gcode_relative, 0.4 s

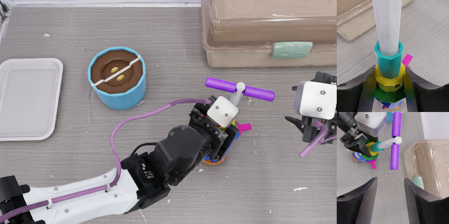R 260 -171 332, 44 75 -49, 85 -17 49, 45. L 303 -77 160, 73 -64 -24, -66 -75 -3, 42. Camera 0 8 856, 42 4 -90, 2 -100 -4

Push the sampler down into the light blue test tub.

T1 G91 G1 X0.0 Y0.0 Z0.0 A0.0 B0.0 C0.0 S46.1
T2 G91 G1 X0.6 Y0.0 Z14.4 A-1.7 B-1.0 C0.0 S28.2
